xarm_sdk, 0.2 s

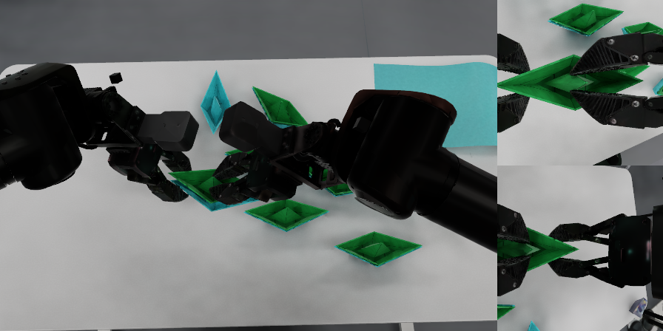R 430 59 174, 13 65 -74, 98 -20 0, 17. L 443 120 126, -9 -39 -92, -98 21 0, 21. Camera 152 1 857, 42 1 -91, 1 -100 0
right.set_servo_cartesian([429.7, 59.0, 174.0, 179.8, -41.8, 78.7])
right.set_gripper_position(149)
left.set_servo_cartesian([442.7, 120.3, 126.0, -180.0, -23.6, -102.4])
left.set_gripper_position(192)

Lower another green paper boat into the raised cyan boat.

right.set_servo_cartesian([428.8, 59.9, 163.4, 180.0, -42.4, 78.1])
right.set_gripper_position(118)
left.set_servo_cartesian([442.6, 120.2, 125.9, -180.0, -23.6, -102.4])
left.set_gripper_position(164)
